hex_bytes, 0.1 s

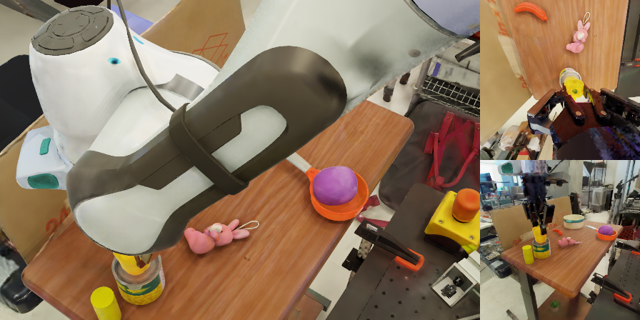R -137 642 383, 0 100 0, 74 0 -67, 41. Camera 743, 0 77 63, 100 0 0

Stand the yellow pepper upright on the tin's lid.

8027FA800800800800358
